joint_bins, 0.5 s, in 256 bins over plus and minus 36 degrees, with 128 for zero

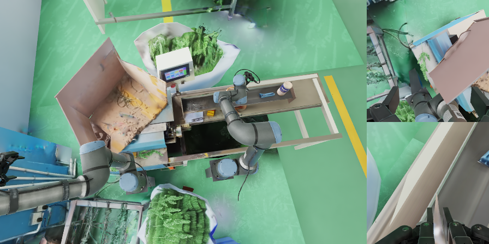R joints -93 -109 -106 -39 66 51, 606 -606 72, 23 -42 -88, -86 -51 2, 14. L joints 9 -95 -35 -146 80 36, 124 713 555, 19 -7 -98, 87 -45 20, 87. Camera -48 -25 1447, 30 -4 -95, -14 -99 0

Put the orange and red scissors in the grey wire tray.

99 114 136 129 114 156 1 128 128 128 128 128 128 255
